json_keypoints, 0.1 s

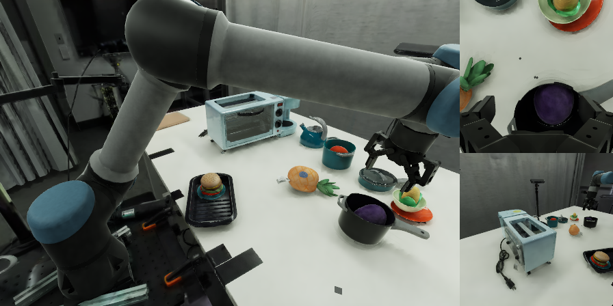R 685 -285 157, 2 17 -99, -5 -98 -17, 85. Camera 121 -479 512, 44 75 -50, 85 -53 -5
{"arm": {"points": [682.0, -304.6, 275.6, 687.7, -232.9, 166.2, 682.2, -336.1, 148.5]}}

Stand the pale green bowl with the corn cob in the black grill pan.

{"arm": {"points": [737.9, -314.5, 254.9, 738.8, -251.6, 140.0, 738.4, -356.2, 130.7]}}
